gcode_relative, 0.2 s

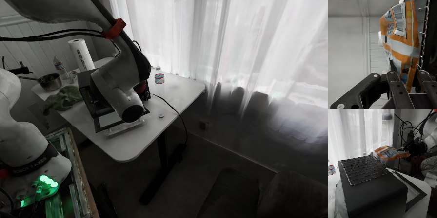R 361 171 267, 16 99 -3, -1 -3 -100, 22. Camera 197 -503 565, 42 65 -63, 81 -59 -7

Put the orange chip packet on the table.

G91 G1 X-4.2 Y-27.9 Z1.2 A0.2 B-0.2 C0.9 S22.3
